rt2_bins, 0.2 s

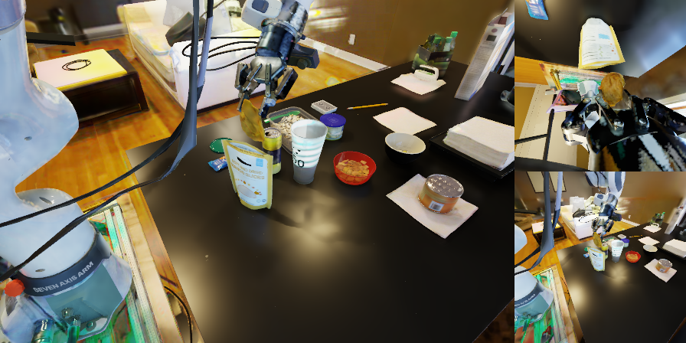R 407 51 283, -62 -32 -72, 37 -92 9, 51. Camera 149 -399 559, 38 65 -65, 85 -52 -2

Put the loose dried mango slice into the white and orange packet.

0 127 131 127 131 130 130 223
